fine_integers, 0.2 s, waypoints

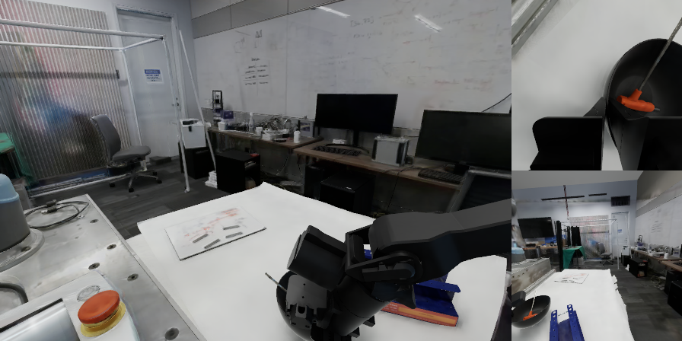R 432 277 80, 41 3 -91, 62 -74 25, 2. Camera 234 530 490, 78 -53 -34, -57 -82 -2
43211,27724,8007,27591,10719,6082,192

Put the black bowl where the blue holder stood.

43258,27809,7745,27614,10823,6064,0
